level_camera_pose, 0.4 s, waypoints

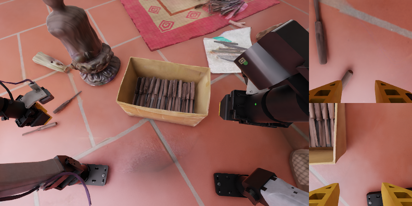R 204 319 122, 6 96 29, 99 -2 -16, 42. L -446 452 170, 17 97 17, 76 -2 -65, 34. Camera 559, -4 90 43, 100 4 0
R551580280506596529599498484042 L388613293517597517576498435034

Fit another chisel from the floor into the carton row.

R551580280506596529599499484043 L367619287522596516560499420041
